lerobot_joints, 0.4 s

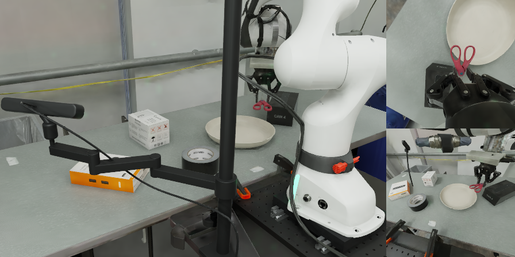R joints -30 28 -1 -117 3 145 10, 513 -310 107, 0 0 -100, 68 74 0, 34. Camera -486 691 601, 76 -51 -41, -56 -83 0
{"j1.pos": -29.8, "j2.pos": 27.7, "j3.pos": -1.4, "j4.pos": -116.8, "j5.pos": 2.6, "j6.pos": 144.7, "j7.pos": 10.1, "grip.pos": 40}

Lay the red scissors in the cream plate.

{"j1.pos": -24.9, "j2.pos": 20.4, "j3.pos": -1.7, "j4.pos": -128.5, "j5.pos": 1.2, "j6.pos": 149.2, "j7.pos": 16.5, "grip.pos": 0}
